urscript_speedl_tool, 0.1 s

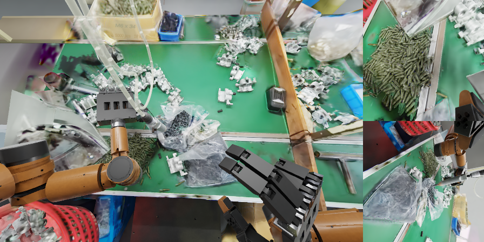R 100 351 -39, -78 52 35, -11 44 -89, 106, tips -93 -61 159, -144 -171 146, -122 -194 145, -38 -91 42, -19 -109 35. L -254 570 258, -9 100 -2, -76 -6 64, 52, tips -89 65 156, -121 143 143, -86 151 146, -37 90 43, -18 109 35. Camera 658, -3 94 34, 100 3 0

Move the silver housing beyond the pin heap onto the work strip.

speedl(in_tool([0.000, 0.000, 0.000, 0.00, 0.00, 0.00]), a=5) # right
rq_move(76) # right
set_thumb([0.000, 0.000, 0.000]) # right
set_index([0.000, 0.000, 0.000]) # right
set_middle([0.000, 0.000, 0.000]) # right
set_ring([0.000, 0.000, 0.000]) # right
set_little([0.000, 0.000, 0.000]) # right
speedl(in_tool([0.057, 0.014, -0.024, -0.25, 0.08, 0.14]), a=5) # left
rq_move(173) # left
set_thumb([0.000, 0.000, 0.000]) # left
set_index([0.000, 0.000, 0.000]) # left
set_middle([0.000, 0.000, 0.000]) # left
set_ring([0.000, 0.000, 0.000]) # left
set_little([0.000, 0.000, 0.000]) # left
